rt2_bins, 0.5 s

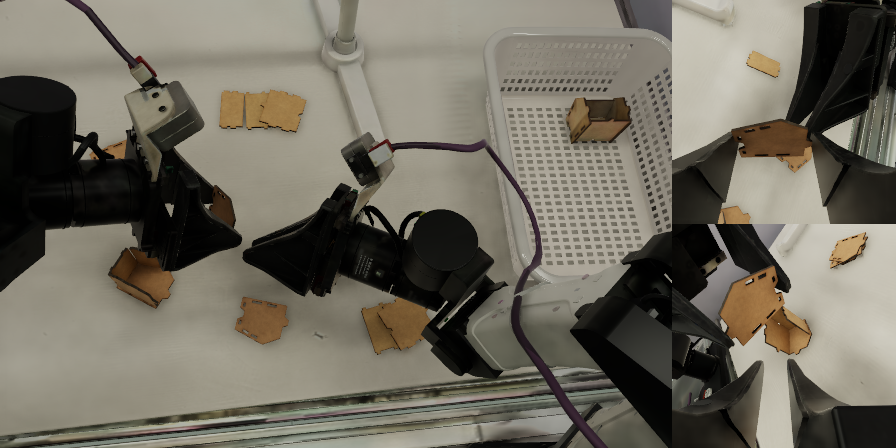R 231 28 120, 39 92 -7, 65 -33 -69, 21. L 255 68 153, 27 -87 -41, -84 -42 34, 60. Camera 21 5 719, 37 -9 -93, -2 -100 9

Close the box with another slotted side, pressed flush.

0 105 155 113 88 65 130 196 121 151 117 188 162 163 110
